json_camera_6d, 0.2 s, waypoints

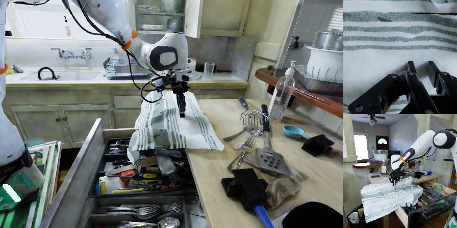R 49 0 788, 10 89 45, -7 -45 89, 25. Camera 370, 4 -89 -45
{"arm": {"position": [0.049, 0.000, 0.788], "rotation": [-0.993, 0.117, -0.018, -0.068, -0.446, 0.892], "gripper": 0.025}}

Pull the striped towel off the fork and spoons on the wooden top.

{"arm": {"position": [0.054, -0.040, 0.765], "rotation": [-0.993, 0.116, -0.018, -0.068, -0.446, 0.892], "gripper": 0.025}}
